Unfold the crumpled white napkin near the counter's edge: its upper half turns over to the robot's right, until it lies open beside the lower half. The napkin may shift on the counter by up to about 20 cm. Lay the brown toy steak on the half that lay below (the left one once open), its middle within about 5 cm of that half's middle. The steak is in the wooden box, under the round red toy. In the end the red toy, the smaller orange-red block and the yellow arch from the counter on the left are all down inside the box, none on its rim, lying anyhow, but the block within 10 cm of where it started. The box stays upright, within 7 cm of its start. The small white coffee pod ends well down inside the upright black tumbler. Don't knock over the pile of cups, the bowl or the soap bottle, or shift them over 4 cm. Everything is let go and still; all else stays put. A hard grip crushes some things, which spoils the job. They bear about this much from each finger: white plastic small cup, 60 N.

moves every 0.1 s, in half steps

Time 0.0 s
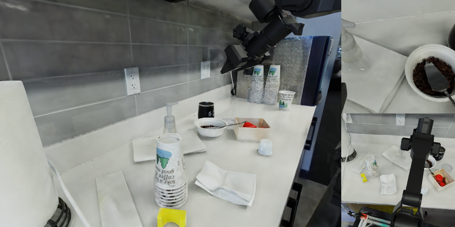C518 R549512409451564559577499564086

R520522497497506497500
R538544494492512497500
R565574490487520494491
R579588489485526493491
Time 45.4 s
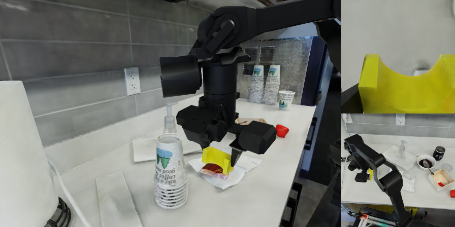C518 R525550339508599509437498577060

R588488584491586505500
R583492588494586507500
R579496594497584508500
R572496599497582510500
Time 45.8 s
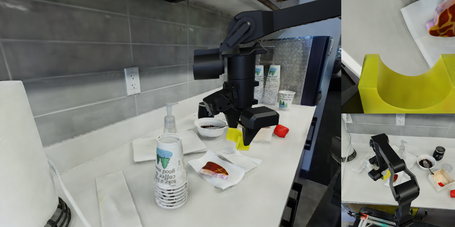C518 R542549358506600501491499600060

R569496602499580509500
R566498605502580510500
R562500607504580511500
R562500607506578511500
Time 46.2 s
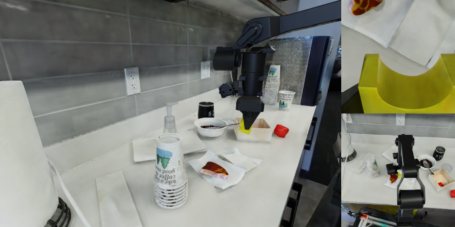C518 R556548379500600502546499589060

R561500609506578511500
R561500609506574511500
R559500610507570508500
R558500613509566507500
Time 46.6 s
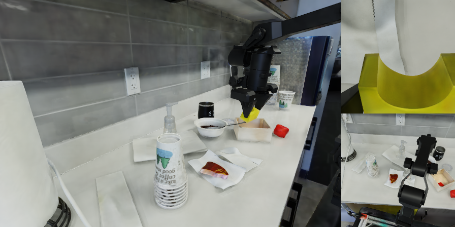C518 R568549401496600508583499555060

R556502613509564507500
R557502615511560506500
R557502615512558504500
R556506613511556502500
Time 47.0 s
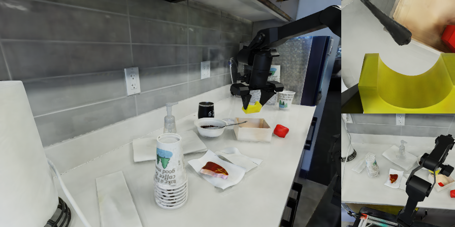C518 R579550424498599516599499516060

R556512613511554502500
R549520601509546501500
R542528589504540500500
R529528560503528501500
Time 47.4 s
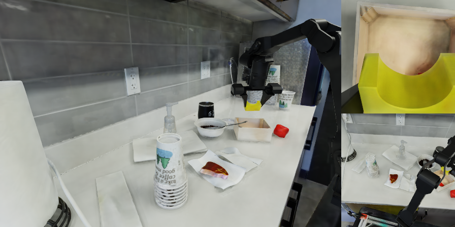C518 R588555442503598520599500486060

R518522540503518501500
R510510520502508499500
R503504507
hold
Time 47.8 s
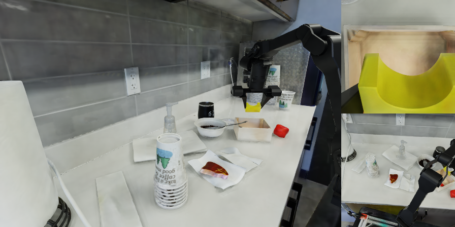C518 R590557446505598521598499480060

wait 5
R502514506486500503500
R504530509472502506500
R504550516465502509500
R504568516459502511500
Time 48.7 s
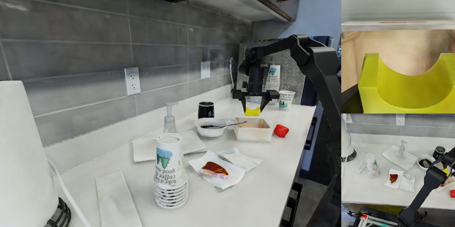C518 R591565449501600503598500478060

R502572512475500507500
R502572506488500502500
R501558504
R501544504
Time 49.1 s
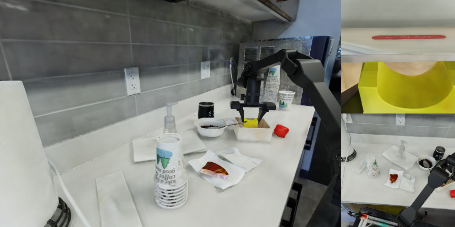C518 R591578449498600493598500478060

R501532504
R501530504
R501518502500500500510
R500506500500500500510
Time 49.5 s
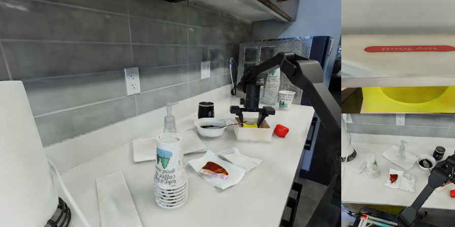C518 R591582450498600493598500478068

R499500498500498500506
hold
hold
hold
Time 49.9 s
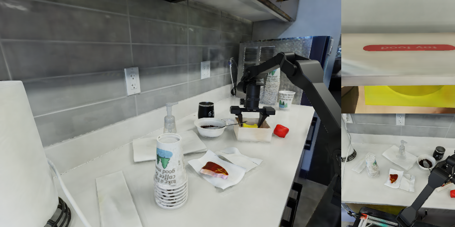C518 R591582449499600493598500479071

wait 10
R498476501503502501500
R500454500504502500500
R502424499506500500500
R506406498508500499500
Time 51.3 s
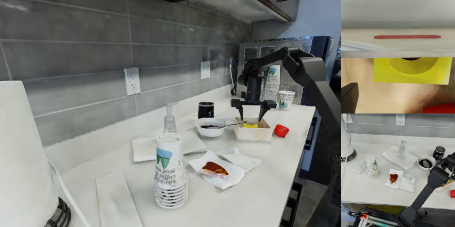C518 R591572450498600497598501478071

R532420488509500496500
R558442478509502496500
R583472466507500497500
R600488460507500497500
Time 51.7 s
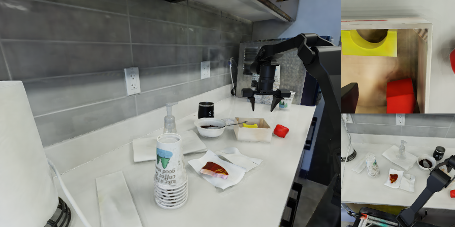C518 R604561445500600502598500478071

R593494463508500499500
R582494467508500499500
R556496479506500498500
R537498486
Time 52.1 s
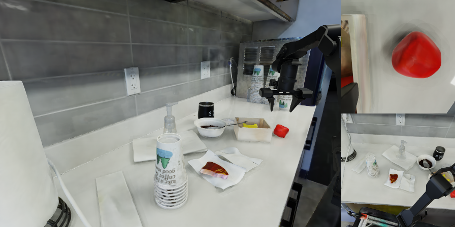C518 R619560439501600507598500478071

R517498494
R506498498
hold
hold
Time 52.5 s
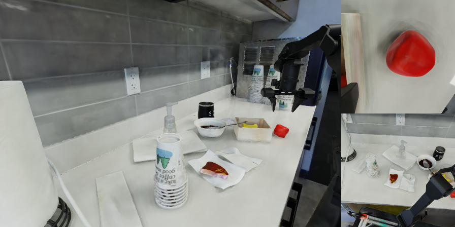C518 R620560439501600507598500478071

hold
hold
R503522501496498501500
R506546500492498501500
R508566499488500502500
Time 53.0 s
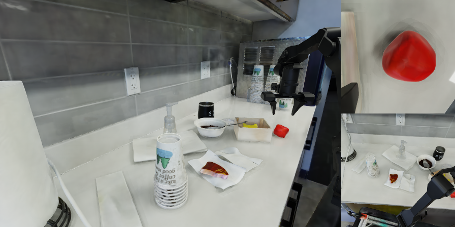C518 R621566438501600503598500479071

R507572502486500503500
R505566502491500504500
R502558499
R500544500
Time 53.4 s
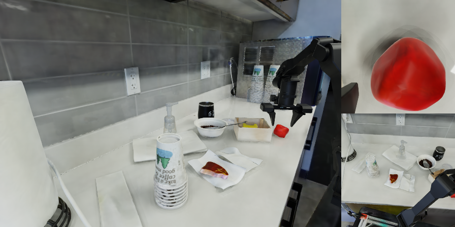C518 R622578438499600498598501478071

R500536500
R500518500500500500465
R499506498497500499465
R500500500500500500481
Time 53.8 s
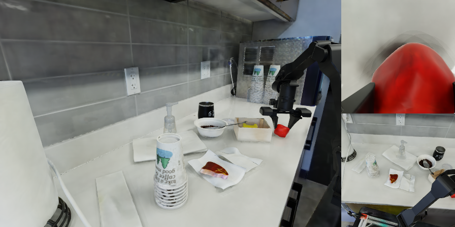C518 R621582438499600498598501478045

R500500500500500500491
R500500500500500500491
R498500501500500500491
hold
